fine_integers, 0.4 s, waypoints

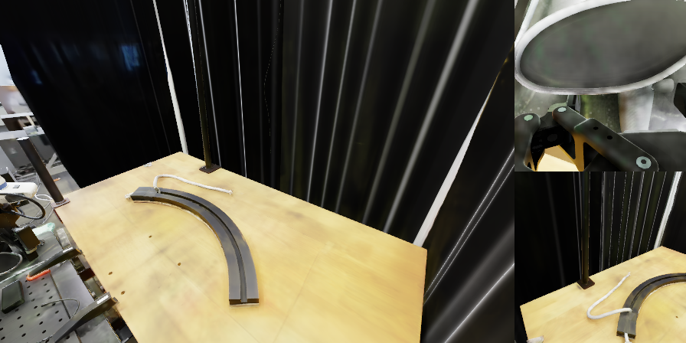R 110 249 18, -10 -5 -99, -50 87 0, 88. Camera 243 -503 480, 67 57 -49, 64 -77 -3
11045,24853,1813,7822,-29325,424,8759

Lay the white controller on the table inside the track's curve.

11254,24620,1791,7782,-29356,488,8760
